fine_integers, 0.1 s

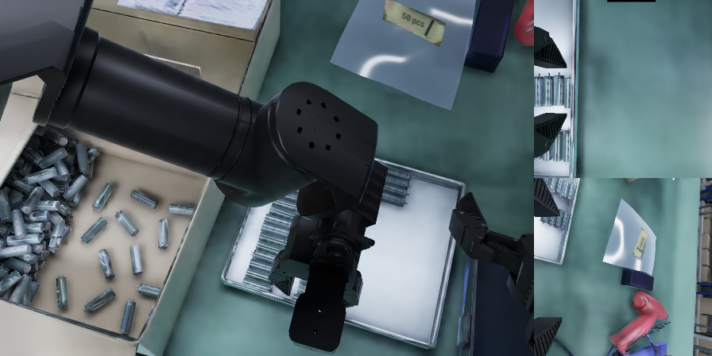R 480 -221 161, 79 15 -59, 19 -98 0, 108. L 349 -23 37, -1 0 -100, 2 100 0, 55. Camera 131 -21 783, 43 12 -89, 27 -96 0
48046,-22071,16140,-27122,-2603,-13794,10780,34932,-2251,3688,-373,-31339,40,5464

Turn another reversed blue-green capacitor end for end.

48046,-22071,16140,-27122,-2603,-13794,10780,35284,-667,5193,-624,-32982,75,5502
